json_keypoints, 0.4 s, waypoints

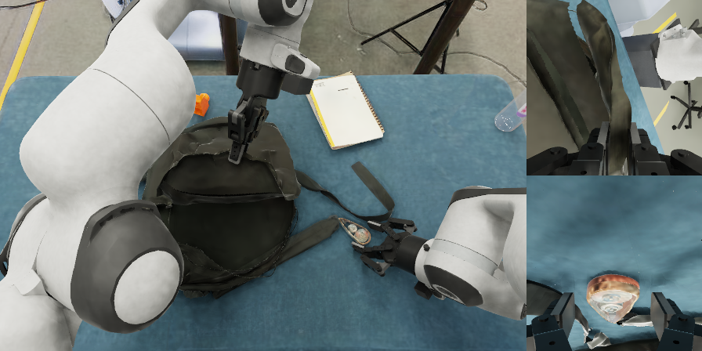R 414 -244 24, 47 54 -69, -76 65 -1, 54. L 508 35 265, -70 30 -65, -55 35 76, 11. Camera 210 -9 852, 39 0 -92, 0 -100 0
{"right": {"points": [356.9, -309.0, 107.5, 441.8, -268.1, 24.5, 385.6, -219.6, 24.0]}, "left": {"points": [592.2, -0.9, 343.0, 499.4, 40.2, 277.1, 516.7, 29.3, 253.4]}}

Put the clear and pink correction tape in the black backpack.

{"right": {"points": [356.8, -309.1, 105.6, 442.3, -267.7, 23.5, 386.5, -219.1, 23.2]}, "left": {"points": [591.9, -1.1, 343.3, 502.5, 38.1, 272.8, 513.6, 31.0, 257.7]}}
